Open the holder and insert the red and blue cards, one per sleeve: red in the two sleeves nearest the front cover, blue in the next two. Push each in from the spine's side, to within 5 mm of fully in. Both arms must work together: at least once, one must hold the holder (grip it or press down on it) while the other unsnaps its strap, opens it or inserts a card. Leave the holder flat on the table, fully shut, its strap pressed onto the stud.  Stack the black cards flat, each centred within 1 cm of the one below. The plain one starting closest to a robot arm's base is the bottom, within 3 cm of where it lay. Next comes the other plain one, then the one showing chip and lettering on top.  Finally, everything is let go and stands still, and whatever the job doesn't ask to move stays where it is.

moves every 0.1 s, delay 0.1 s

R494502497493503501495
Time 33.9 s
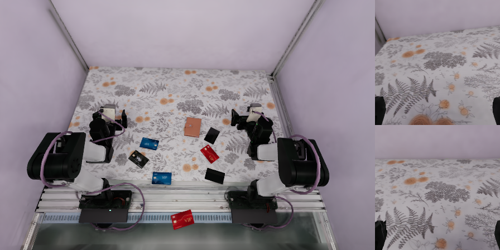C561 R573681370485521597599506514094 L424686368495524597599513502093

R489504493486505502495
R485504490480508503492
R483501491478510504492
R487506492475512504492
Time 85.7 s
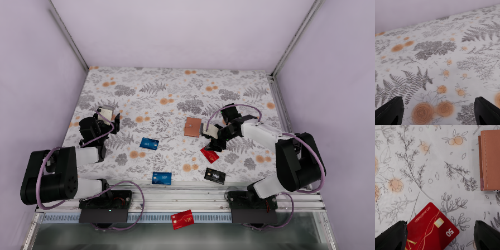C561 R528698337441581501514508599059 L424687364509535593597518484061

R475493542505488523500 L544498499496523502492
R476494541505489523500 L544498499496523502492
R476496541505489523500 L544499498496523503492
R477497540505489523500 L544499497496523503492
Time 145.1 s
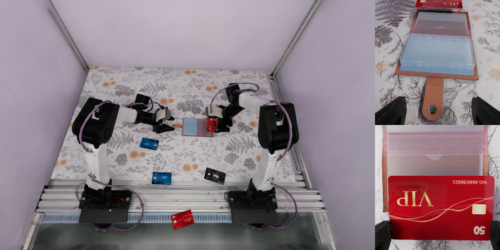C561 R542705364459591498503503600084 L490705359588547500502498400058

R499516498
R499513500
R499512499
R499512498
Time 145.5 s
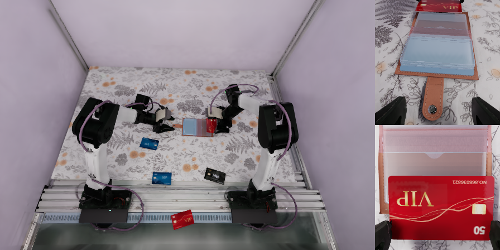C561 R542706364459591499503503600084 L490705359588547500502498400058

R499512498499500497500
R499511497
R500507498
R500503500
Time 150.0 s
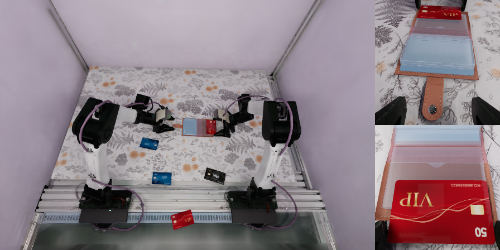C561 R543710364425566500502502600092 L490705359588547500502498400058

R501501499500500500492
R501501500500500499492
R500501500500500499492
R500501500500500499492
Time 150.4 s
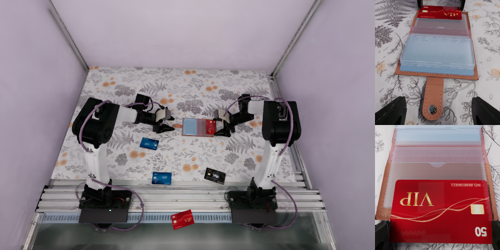C561 R543710363425566500502502600085 L490705359588547500502498400058

R501501500499500499495
R500501500500500499495
R500495500500500499506
R500490500
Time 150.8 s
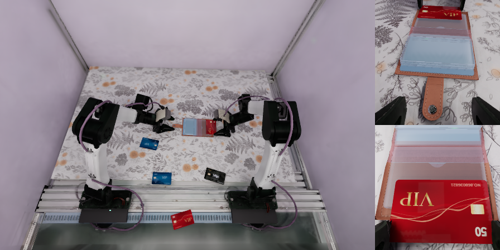C561 R543710363425566500502502600084 L490705359588547500502498400058

R501485500
R501479500
R500480501
R500481504
R490480508503500495500
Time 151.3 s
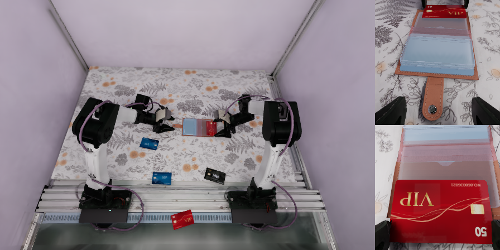C561 R543709361426567497502507600084 L490705359588547500502498400058

R482479511504500491500
R479479512505500487500
R481480513506499490500
R483480514506500492500
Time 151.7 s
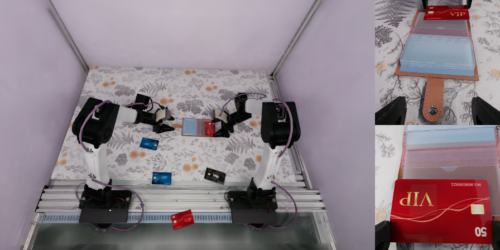C561 R540708360432573495502509600084 L490705359588547500502498400058

R485481514506501494500
R484481514506500494500
R483481514507499494500
R484480515507499494500
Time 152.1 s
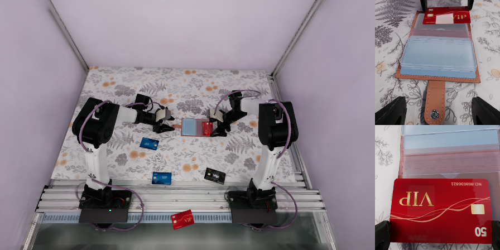C561 R537708361438578494503510599084 L490705359588547500502498400058

R485480515507500495500
R484480514507500495500
R486481513507500497500
R489481513507500499500
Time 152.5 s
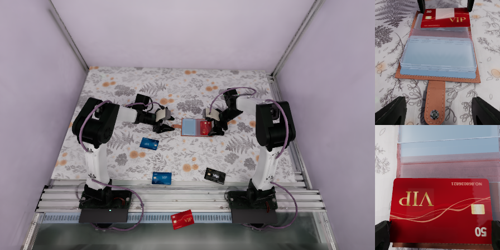C561 R534707361444582493503510599084 L490705359588547500502498400058

R492481512507500501500
R493482512507499501500
R493482512508499501500
R493482512507499501500
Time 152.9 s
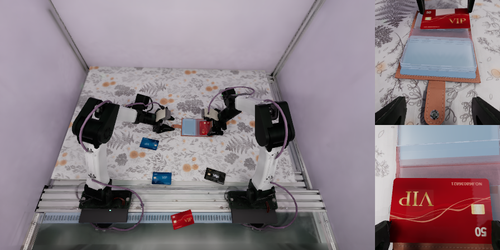C561 R533707361445583493503510599084 L490705359588547500502498400058

R493482512507499502500
R493483512507500503500
R494486509506500503500
R496492505503500502500
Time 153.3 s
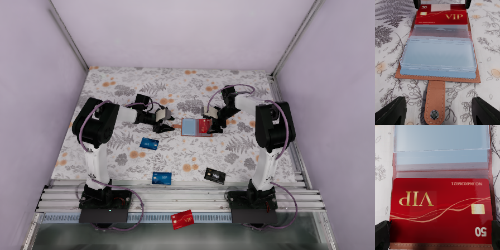C561 R533704363446584496503507600084 L490705359588547500502498400058

R497498502
R498502501
R498502500
R498503500
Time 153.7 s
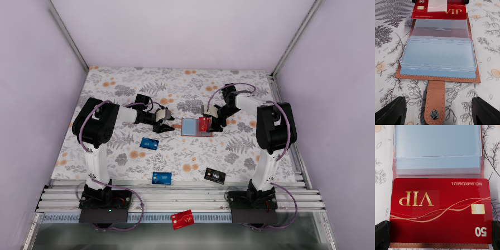C561 R532702364445584498503505600084 L490705359588547500502498400058

R499503500
R499503500
R499502500
R499503499
R499502499
R499503499
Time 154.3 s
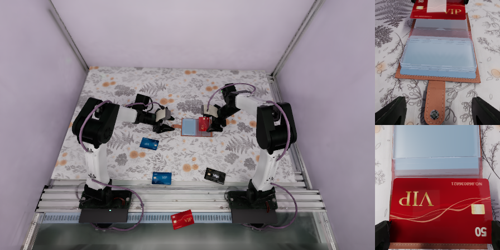C561 R532702364445583498503504600084 L490705359588547500502498400058

R500503499
R500503499
R500503499
hold
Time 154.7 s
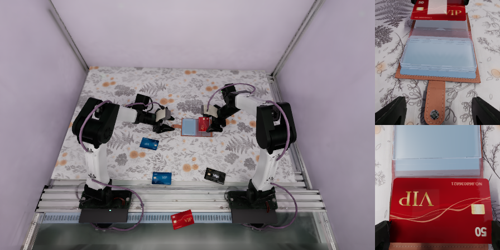C561 R532703364444583498503505600084 L490705359588547500502498400058

hold
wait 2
R496500498501504496500 L510503501500501501500
R492500496502507493500 L519506502500503502500
R493500496502507492500 L518506503500503502500
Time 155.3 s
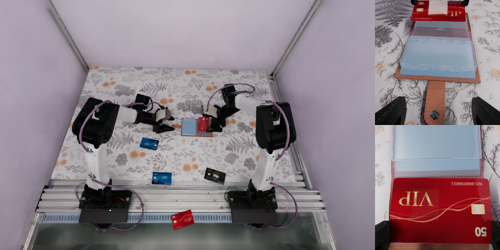C561 R531703364445583498504505600084 L490705359588547500501498400058

R496499495503509490500 L522508505500503502500
R501495500505511489500 L518510506499501503500
R503493501506511489500 L517510507499501503500
R503493501506510490500 L515509506499501503500
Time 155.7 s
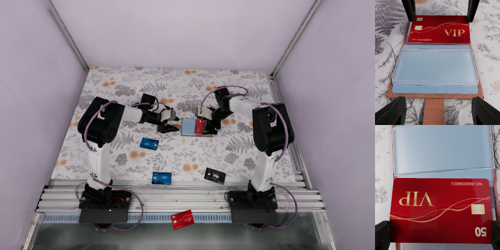C561 R527705362450587500510506599084 L496706359588547496497499400058

R505495502505507492500 L510507506
R508497503504506494500 L505506505
R509498503504504495500 L502509504499498502500
R508498502504503496500 L503512504499498502500
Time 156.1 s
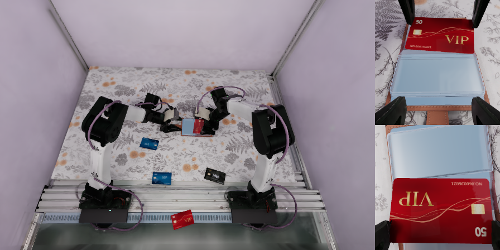C561 R525704362454589504515503599084 L499707359588548495495499400058

R507498501504503496500 L503513503
R507497501503502497500 L504515503
R507496502503502497500 L504514503
R507496501504502497500 L504513504
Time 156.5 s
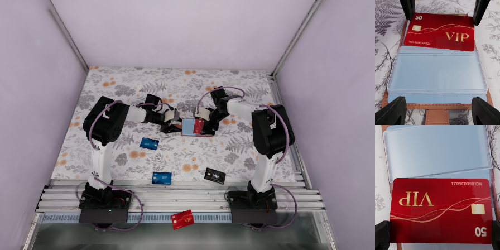C561 R526705362454589504516503599084 L499709359587548495496498400058

R506496501504501497500 L503511503
R506496501503501497500 L502508503
R504495502503501498500 L502506503
R502497502 L502506503
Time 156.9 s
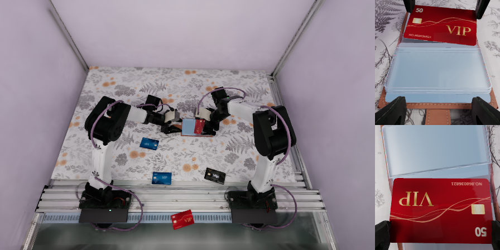C561 R527704362456590507517501599084 L499710360587548495496498400058

L502506503
L502506502
L502504502
L501504501
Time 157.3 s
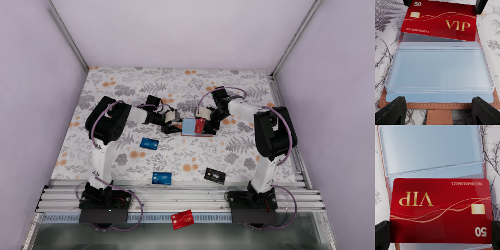C561 R527704362457590508517499598084 L500711360587548496496499400058

L500504501
L500504500
L500503500
L500504500
L500503500
L499503500
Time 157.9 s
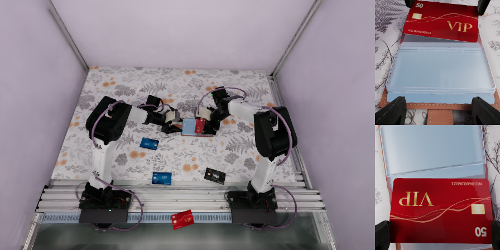C561 R527704362457590508517499598084 L500711360588548496496499400058

L499503499
L499503499
L499503499
L499503499
R499502500 L499503499
R499503500 L499503499
R499504500 L499502499
R499506500498500500500 L499502499
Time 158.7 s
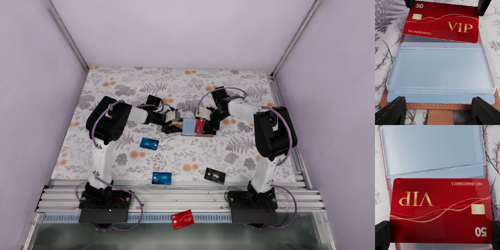C561 R527704362457590509517499598084 L500711360588548496496499400058

R499507499 L499502499
R499508499 L499502499
R499508499 L499502499
R499508499 L499502499
R500508499 L499502499
R500508499 L499502499
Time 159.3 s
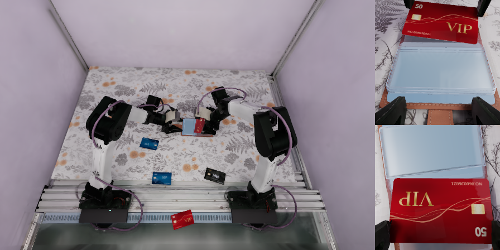C561 R527704362457590509517499598084 L500711360588548496496499400058

R500507499 L499502499
R500504499 L499502499
L500502499
L500502499
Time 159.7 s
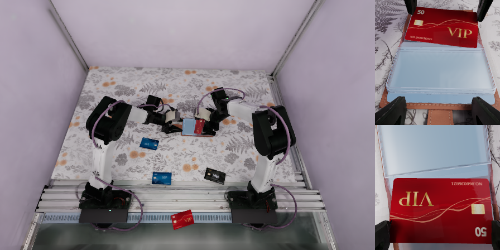C561 R527706362457590507517500598084 L500711360588548496496499400058

L499502499
L499502499
L500502499
L500502499
L499502499
R498501501 L499502499
R496501501 L500502499
R494502501500499502500 L499502499
R491502501501498505500 L499502499
R490501502501496506500 L499502499
R489501502501495507500 L499502499
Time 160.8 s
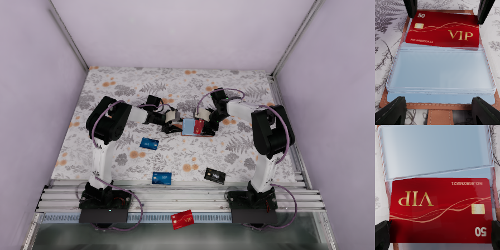C561 R526706362455589506517502599084 L500711360588548496496499400058

R489500502500494507500 L499502499
R489499502500494507500 L499502499
R492498502500495506500 L500502499
R495497501501496504500 L500502499
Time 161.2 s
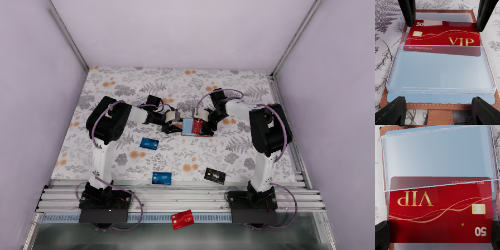C561 R524708362451587504514503599084 L500711360588548496496499400058

R497496501501497503500 L499502499
R498496502501498502500 L499502499
R499496502 L499502499
R499496502 L500502499
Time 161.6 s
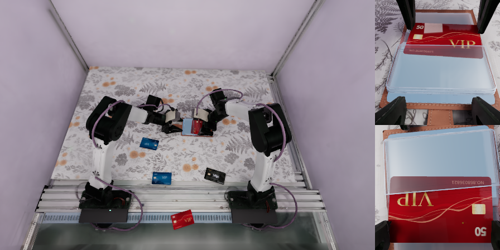C561 R523708362449586503512503599084 L500711360588548496496499400058

R499496502 L500502499
R499496502 L499502499
R499496502 L499502499
R499497501 L499502499
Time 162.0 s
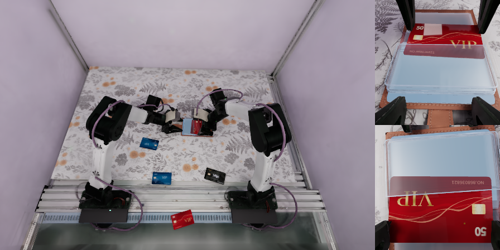C561 R522707362448586503510503599084 L500711360588548496496499400058

R500498501 L499502499
L499502499
L499502499
L500502499
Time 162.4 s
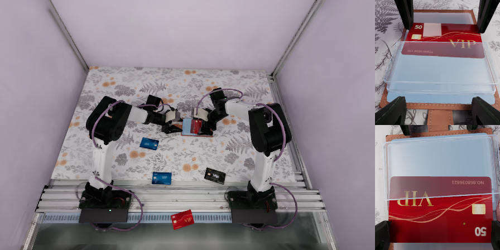C561 R522707362448585503510503599084 L500711360588548496496499400058

L499502499
L499502499
L500502499
L499502499
L499502499
L499502499
L499502499
R497500501500497498500 L500502499
R494501502500494496500 L499502499
R492502503500492494500 L499502499
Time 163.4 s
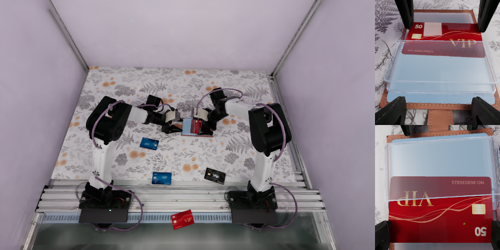C561 R522706363448585502510503600084 L500711360588548496496499400058

R492506501499491492500 L499502499
R493507501501493492500 L499502499
R494507500501495495500 L499502499
R495508499501497497500 L499502499
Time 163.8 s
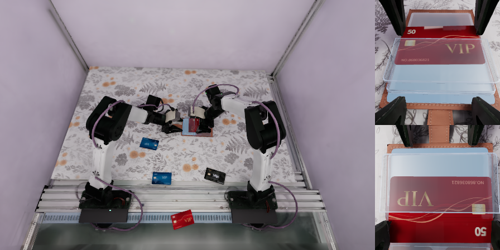C561 R519706364451587498503504600084 L500711360588548496496499400058

R495510499501498499500 L500502499
R496510499
R496508499
R497507499
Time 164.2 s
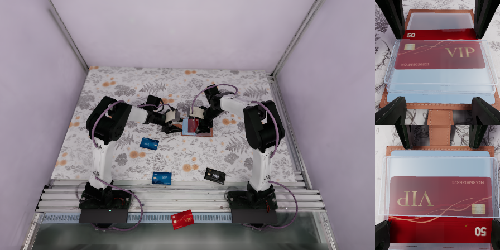C561 R518707364451587498502504600084 L500711360588548496496499400058

R497507499 L499502499
R497507499 L500502499
R497507499
R498507499
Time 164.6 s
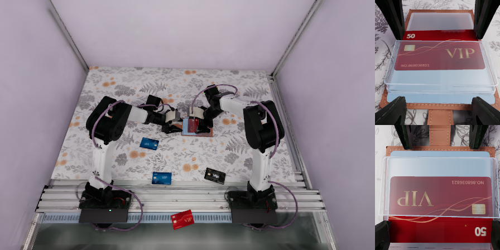C561 R518707364451587498502503600084 L500711360588548496496499400058

R499505498 L500502499
R501504498 L499502499
R501503498 L499502499
R501503498 L500502499
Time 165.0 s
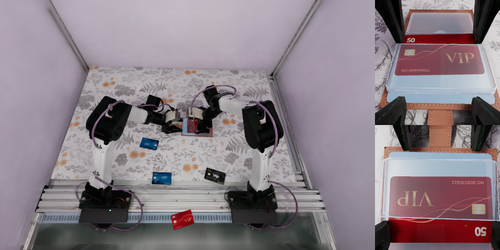C561 R517708364451587498501503600084 L500711360588548496496499400058

R501503498
R501502499
R501502499 L500502499
R501502499 L500502499
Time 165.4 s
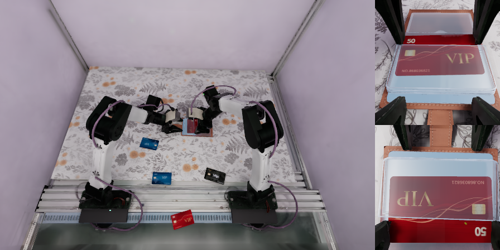C561 R517708364451587498500502600084 L500711361588548496496499400058

R501502498 L499502499
L499502499
L500502499
L500502499
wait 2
L499502499
L499502499
R501501499499501499514 L500502499
R501501499499501499509 L500502499
R501501499499501499507 L500502499
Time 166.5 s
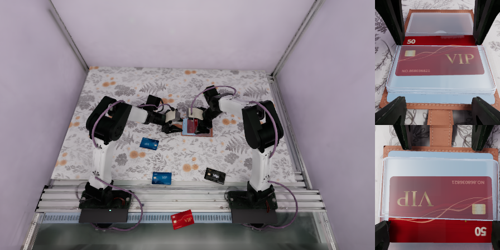C561 R517708364451587498500502600089 L500711361588548496496499400058

L499502499
L499502499
L500502499
R502488499
R501476499
R501476499
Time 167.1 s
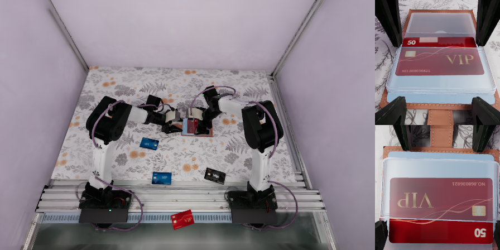C561 R517708364451587499500502600092 L500711360588548496496499400058

R501477500
R500480500 L499502499
R499481501 L499502499
R499481501
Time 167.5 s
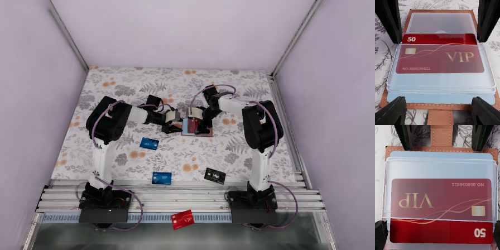C561 R517707364453588498501503600092 L500711360588548496496499400058

R499481501
R499482501
R498484501
R497489503502500503500
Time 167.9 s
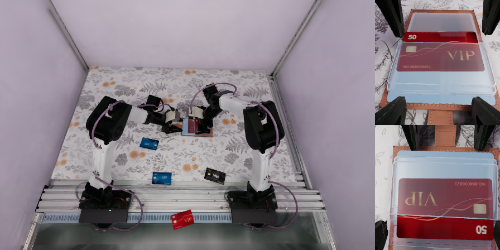C561 R518704363454589496501505600092 L500711360588548496496499400058

R497496504
R497501503
R498502503
R498502503
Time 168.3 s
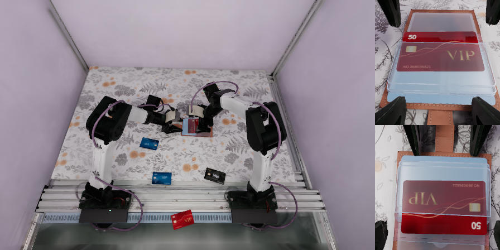C561 R518702363453588497501503600092 L500711360588548496496499400058

R499502503
R499503503
R500503503
R501503502
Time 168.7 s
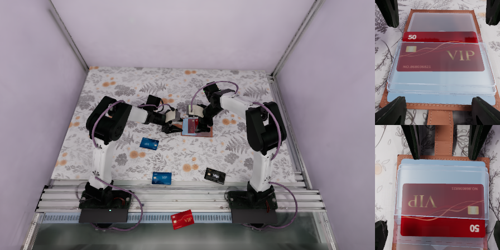C561 R517702363451587498501503600092 L500711360588548496496499400058

R501504501
R501504500
R501504499
R501504499
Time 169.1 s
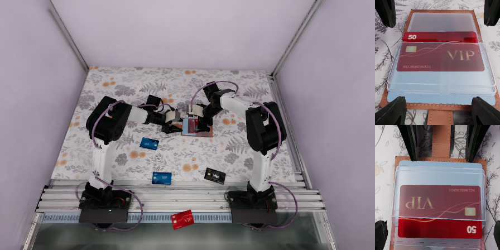C561 R517701364451587499501502600092 L500711360588548496496499400058

R501504499
R500502499498508498495 L496496500
R499500499497516497495 L492491500
R498498500497523496492 L489486500
R498497499497527495492 L486481499
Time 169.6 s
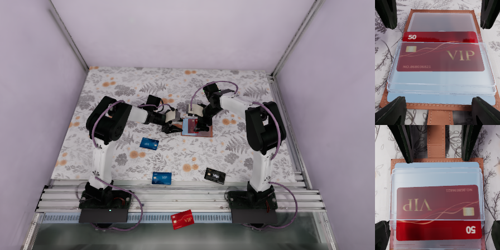C561 R517702364451587500508505600087 L500711360588548496496499400058

R498494499498528495492 L480479498499500499500
R499489502500527495494 L475477499499500497500
R501487504502524496500 L474474501501501494500
R501488504501525495500 L480475501501501494500
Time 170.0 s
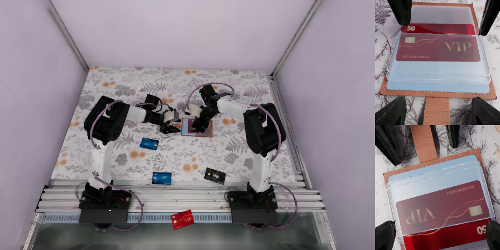C561 R515703364455589506531510595078 L497711360586551495497497400058

R501490503501527495500 L487475500502501493500
R501490502500529494500 L493475499502501494500
R501490502500531494500 L495475499502501494500
R502489503501532494500 L496475500502501494500
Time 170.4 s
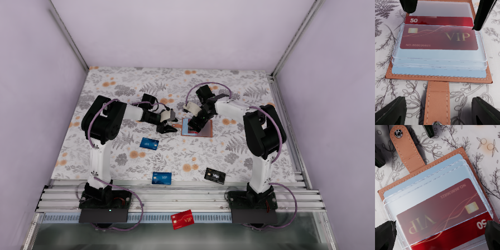C561 R514703364461591512552511585077 L494711360586551495497497400058

R502489504501532494500 L496475500502501494500
R502488505502533494500 L497475501503501494500
R502487506502533495500 L500477503504501494500
R502486507502533495500 L504478505506502493500
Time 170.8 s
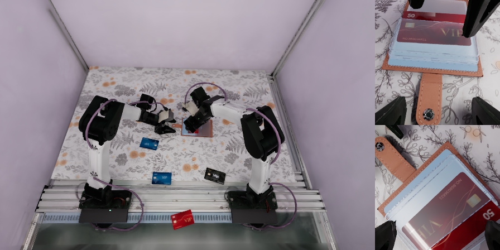C561 R513704364470594518573511567077 L491710359586551495498493400058

R502485508502533494500 L506482505506502494500
R502487507501533494500 L506488504504502495500
R503492505500533493500 L504493504504501497500
R505499502498533492500 L503496504503501498500
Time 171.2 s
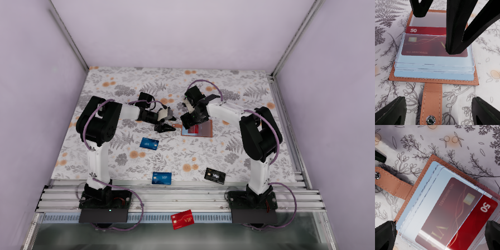C561 R511700365477594525589510544077 L492706359588548495497495400058

R508503500497533491500 L502498504
R508503499497533490500 L502499503
R508501500498533490500 L501500502
R509499500500525491500 L501500502
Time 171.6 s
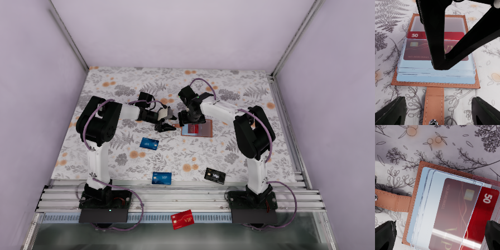C561 R510701366488596526598508517077 L492705360589546495496497400058

R511499499501516492500 L501500502
R513498498501509493500
R512497500502505493500
R510497501502503493500
